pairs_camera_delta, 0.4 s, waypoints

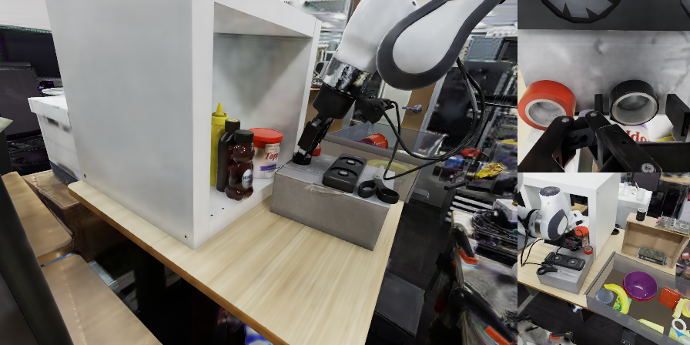R 109 -41 601, -35 79 51, -48 32 -82, 62. Camera 313, 10 -91 -40

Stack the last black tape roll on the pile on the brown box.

position x=-4 y=+1 z=+3 rotation rx=-0.7 ry=+0.0 rz=-0.2
